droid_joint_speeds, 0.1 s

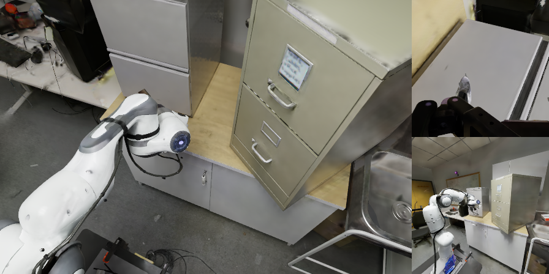R joints 3 -6 -1 -122 77 133 -23, 635 151 317, 52 74 -43, 9 45 89, 87. Camera 114 -339 1104, 50 23 -83, 44 -90 1

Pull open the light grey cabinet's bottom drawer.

[0.03, 0.28, 0.02, 0.16, 1.12, -0.07, -0.82, 0.01]
